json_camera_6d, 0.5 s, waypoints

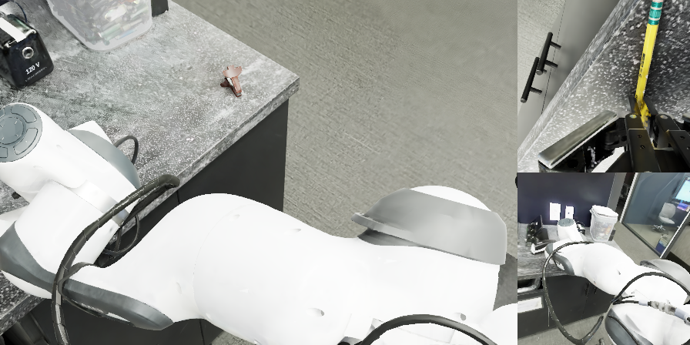R -284 54 978, -7 29 96, -98 -17 -2, 7. Camera 818, 0 -62 -78
{"arm": {"position": [-0.284, 0.054, 0.978], "rotation": [-0.158, 0.942, -0.294, -0.985, -0.172, -0.020], "gripper": 0.007}}

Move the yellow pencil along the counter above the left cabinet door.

{"arm": {"position": [-0.284, 0.053, 0.978], "rotation": [-0.160, 0.942, -0.294, -0.985, -0.173, -0.020], "gripper": 0.025}}
